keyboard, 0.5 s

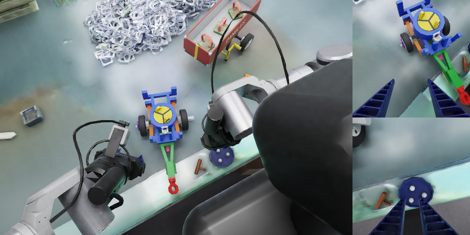R 143 868 221, 0 100 0, 97 0 23, 27. L -135 765 178, 16 82 55, 96 0 -28, 65. Camera 918, 0 94 35, 100 0 0

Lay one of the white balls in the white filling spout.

R> f12
